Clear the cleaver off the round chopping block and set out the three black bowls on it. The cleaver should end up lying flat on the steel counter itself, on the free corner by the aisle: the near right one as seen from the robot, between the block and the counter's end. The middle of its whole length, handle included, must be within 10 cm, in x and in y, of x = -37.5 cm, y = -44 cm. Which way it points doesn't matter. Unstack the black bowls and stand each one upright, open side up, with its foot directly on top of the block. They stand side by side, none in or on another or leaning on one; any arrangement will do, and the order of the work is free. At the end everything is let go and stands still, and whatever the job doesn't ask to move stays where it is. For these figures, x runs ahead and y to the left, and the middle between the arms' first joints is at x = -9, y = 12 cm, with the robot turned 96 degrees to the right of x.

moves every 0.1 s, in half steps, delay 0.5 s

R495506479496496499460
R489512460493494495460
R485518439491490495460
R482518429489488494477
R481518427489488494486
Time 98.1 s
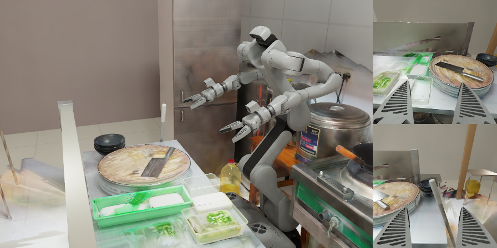C521 R495663767412535468466499594119e653614804 L544667643414539466463500593119e694610702

R481516427491488495500
R481516427491486495500
R481518427492486493500
R481518427494486493500
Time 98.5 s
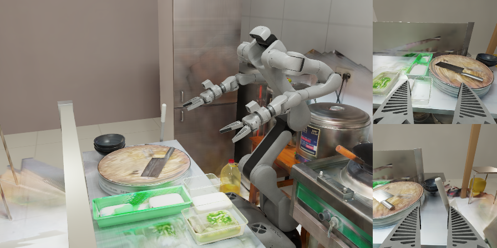C521 R493666759415537463462504592060e650621804 L544667643414539466463500593119e694610702

R481516427495484496500
R481516427495484496500
R481516425496482494500
R481516425498482495500
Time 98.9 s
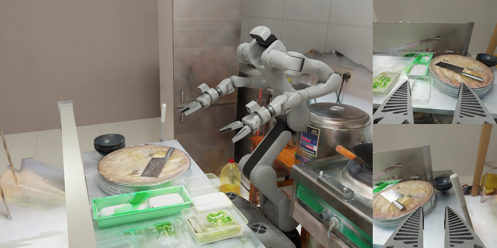C521 R489671744421539453454512588051e639635803 L544667643414539466463500593119e694610702

R481514427501480498500
R481516427503478499500
R480516428503478497500
R480516428507476498500
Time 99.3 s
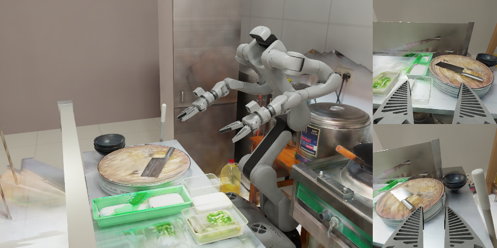C521 R486675732427540445446516583051e629645801 L544667643414539466463500593119e694610702

R481514427510472502500
R480516428514468503500
R478516432516466502500
R476516433518468503500
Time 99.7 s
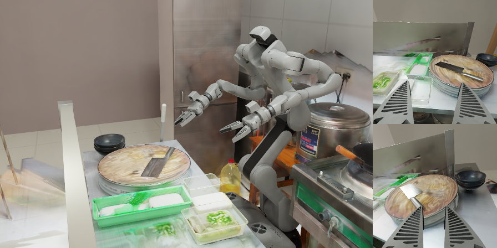C521 R482680716438543435435517574051e611655800 L544667643414539466463500593119e694610702

R473514434520470503500
R473514436520472503500
R469512439520474503500
R469514439519476501500
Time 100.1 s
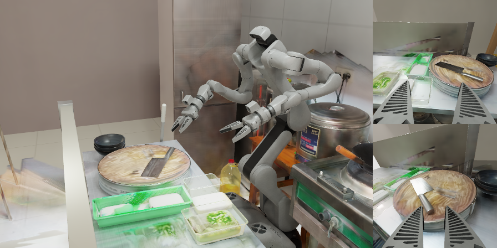C521 R480684701453550427420512559051e589660800 L544667643414539466463500593119e694610702

R465512440519478501500
R472502466512488502500
R473498471510492502500
R484514462513490499500e432468470
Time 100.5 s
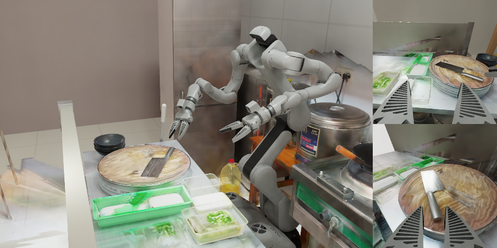C521 R478688689467558426410505544051e567660798 L544667643414539466463500593119e694610702

R481508461513490499500e431464468
R477498481508494501500
R485496482504496500500
R495504479505494498500
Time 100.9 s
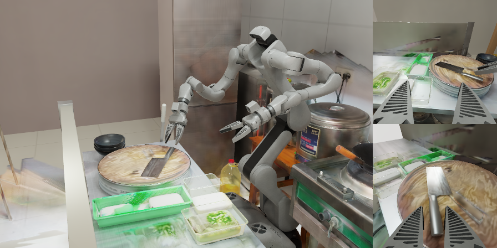C521 R474691679477566429405502532051e548655792 L544667643414539466463500593119e694610702

R496504477507494498500
R494502481504496500500
R495500485504498501500
R496502488504498501500
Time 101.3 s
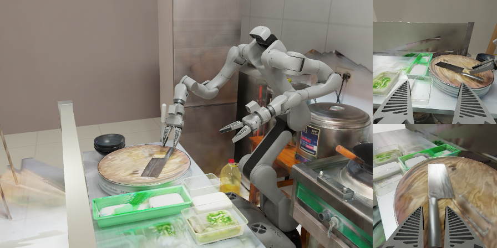C521 R471694673481572433404500527051e538650787 L544667643414539466463500593119e694610702

R496502488503498499500
R495504490503498499500
R497504490504496500500
R499500491e482486496
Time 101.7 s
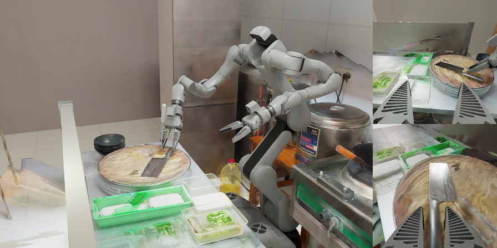C521 R471695669484574435403501524051e534647783 L544667643414539466463500593119e694610702

R496496494
R494498500
hold
hold
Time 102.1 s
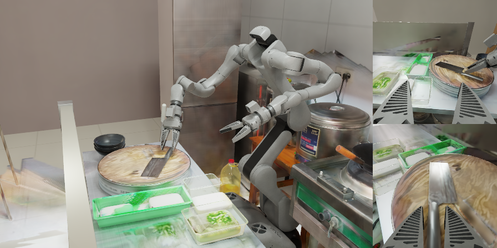C521 R470696667486576437403501523051e532646780 L544667643414539466463500593119e694610702

hold
hold
hold
R502518501
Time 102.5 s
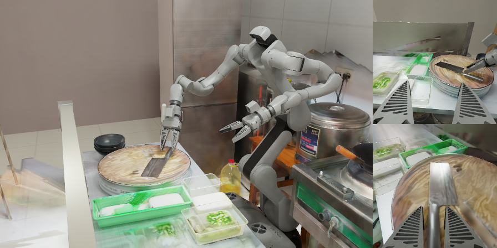C521 R470695666486576437402500522051e530644780 L544667643414539466463500593119e694610702

R504536501
R505542504
R500538504
R499526504500500500492
R499516504500500500492
R499508502500500500460
R501506503502500501460
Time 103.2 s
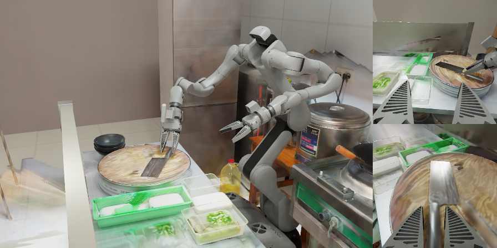C521 R471700666486576437402500521051e531645780 L544667643414539466463500593119e694610702

R501506503502502501472
R501504503502502501472
R501506503501500498472
R500494504
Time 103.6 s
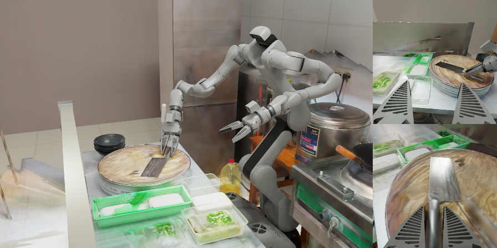C521 R470703666486576436402500521036e532646781 L544667643414539466463500593119e694610702

R500484504
R501470503
R500458500
R497466497
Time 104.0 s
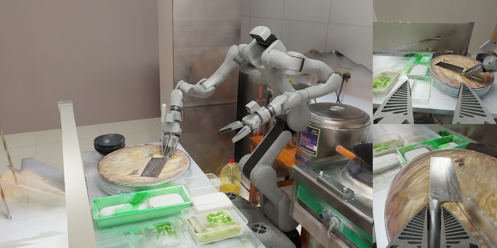C521 R470703666486576437402500522028e532646781 L544667643414539466463500593119e694610702

R497484497
R499492497
R499492497
R499492497
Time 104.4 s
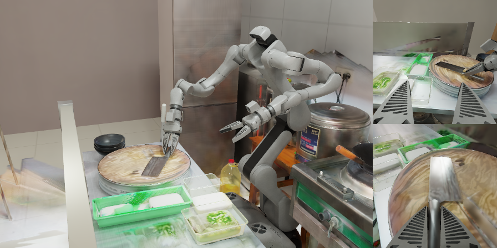C521 R471699667487577437402501521028e531645781 L544667643414539466463500593119e694610702

R499492497
R499494497
R501496498
hold
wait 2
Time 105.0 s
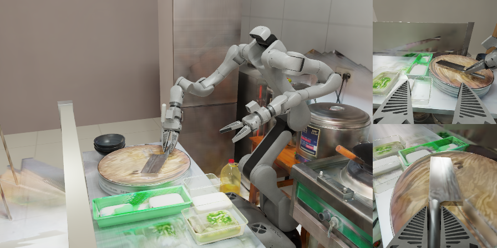C521 R470698667487577437402501522028e530645780 L544667643414539466463500593119e694610702

hold
R501494520495508502490
R502486539487516506490
R511498562487522506490
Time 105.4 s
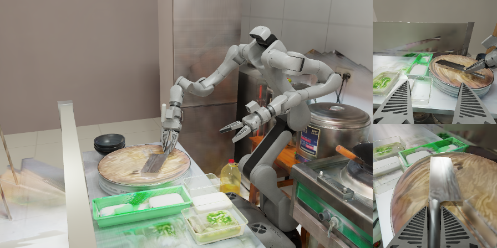C521 R470697667487577437402501522028e531645781 L544667643414539466463500593119e694610702

R520506572486524503490
R521510574488528504490
R522512572490532505490
R523514570490534503490
R521518570491536501490e620526517
R519520569494536500490
